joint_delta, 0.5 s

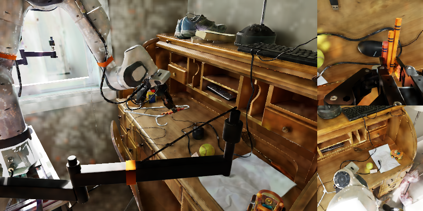R joints 0 22 -19 -130 -24 185 45, 634 -185 320, 48 -24 -85, 58 81 10, 19. Camera 11 -854 751, 57 71 -41, 78 -62 0

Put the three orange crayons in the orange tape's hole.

R753538319486514565561481
